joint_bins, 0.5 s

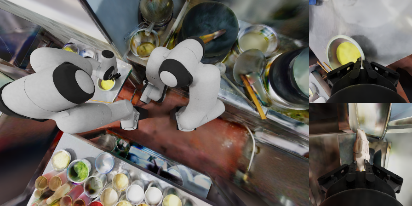R joints 27 34 32 -144 -100 88 36, 379 -28 17, 88 -41 -24, 22 -11 97, 22. L joints 21 -6 -4 -163 42 148 -88, 304 398 38, -14 34 -93, 34 -87 -37, 4. Camera -8 -32 864, 12 7 -99, 1 -100 -7

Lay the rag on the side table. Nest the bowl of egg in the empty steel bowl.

102 64 132 113 147 200 87 0 125 99 134 123 113 108 152 0
